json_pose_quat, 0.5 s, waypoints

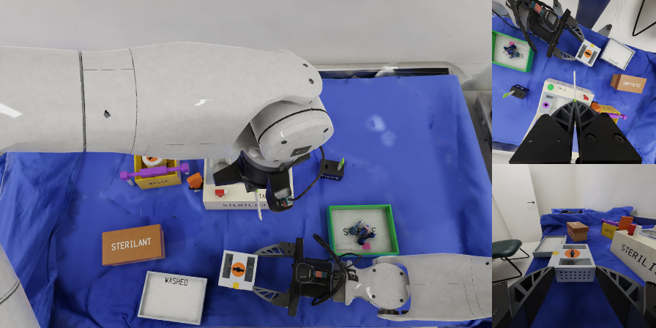R 189 -3 46, 16 95 -28, 99 -17 0, 60. L 312 4 238, -1 9 -100, -32 94 9, 3. Camera 115 21 825, 37 0 -93, -1 -100 0
{"right": {"position": [0.189, -0.003, 0.046], "rotation": [0.388, -0.611, -0.514, -0.460], "gripper": 0.060}, "left": {"position": [0.312, 0.004, 0.238], "rotation": [0.003, -0.161, 0.986, 0.046], "gripper": 0.003}}

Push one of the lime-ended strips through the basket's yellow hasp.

{"right": {"gripper": 0.019}, "left": {"position": [0.311, 0.103, 0.144], "rotation": [-0.112, -0.315, 0.942, -0.042], "gripper": 0.000}}
